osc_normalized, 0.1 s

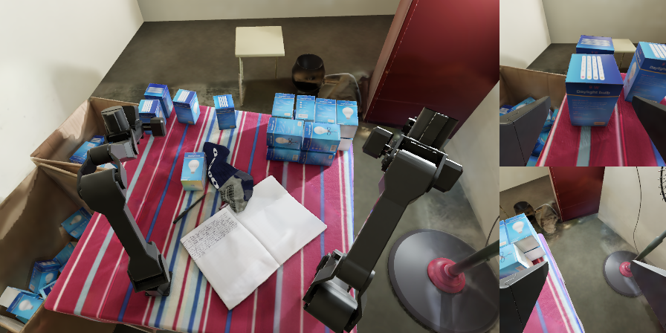R 225 -393 293, 62 -45 -64, -59 -81 -1, 86. L 514 355 111, 91 2 -41, 2 -100 0, 86. Camera -195 -42 857, 57 3 -82, 1 -100 -3

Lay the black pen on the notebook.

[0.000, 0.000, 0.000, 0.000, 0.000, 0.000, -1.00, -0.097, 0.028, 0.082, -0.005, 0.104, 0.055, -1.00]
